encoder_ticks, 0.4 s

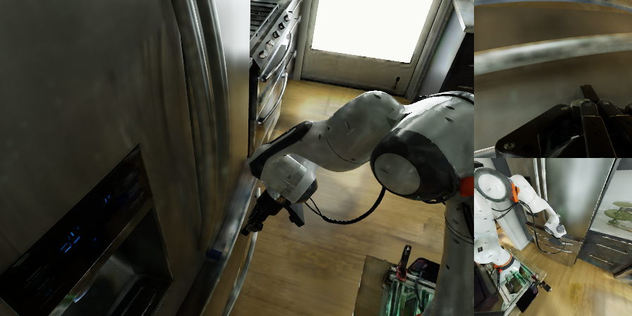R joints -18 20 -6 -132 72 142 -100, 522 -145 175, 40 41 -81, -30 90 31, 0. Camera 272 430 1066, 32 -66 -68, -90 -44 0
1843,2273,1982,546,2867,3669,905,0

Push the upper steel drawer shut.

1836,2344,2013,642,2930,3669,855,0
